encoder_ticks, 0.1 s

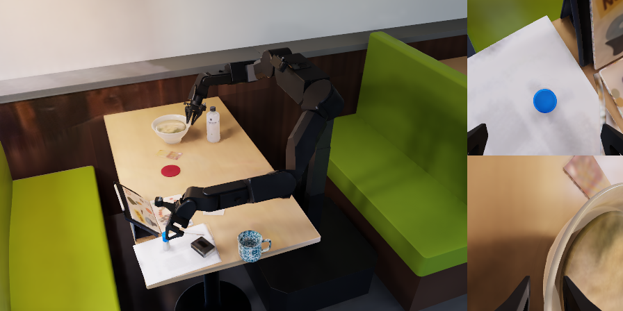R joints -1 60 0 -94 25 64 -15, 363 -432 91, 45 35 -82, 88 1 48, 25. L joints 52 -28 -28 47 39 -27 -62, 638 307 111, 44 -22 -87, -44 -90 0, 90. Camera 834 1478 1225, -29 -77 -56, -94 35 0
2042,2727,2042,977,2333,2778,1883,25,2635,1732,1726,2579,2495,1740,1346,90

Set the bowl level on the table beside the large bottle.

2038,2725,2042,986,2332,2781,1887,0,2561,1753,1736,2799,2507,1884,1197,92
